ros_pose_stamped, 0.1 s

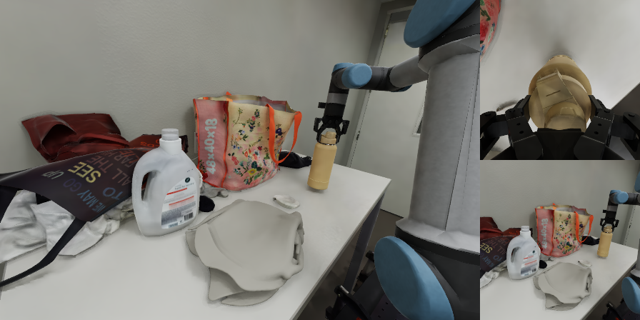R 531 -319 249, 0 0 -100, -67 -75 0, 65. Camera 116 493 400, 74 -59 -31, -60 -80 7
pose: {position: {x: 0.5308, y: -0.3191, z: 0.2489}, orientation: {x: -0.934, y: 0.356, z: -0.002, w: 0.000}}
gripper: {position: 0.0650}

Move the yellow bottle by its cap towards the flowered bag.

pose: {position: {x: 0.5297, y: -0.3196, z: 0.2309}, orientation: {x: -0.934, y: 0.357, z: 0.001, w: 0.001}}
gripper: {position: 0.0252}
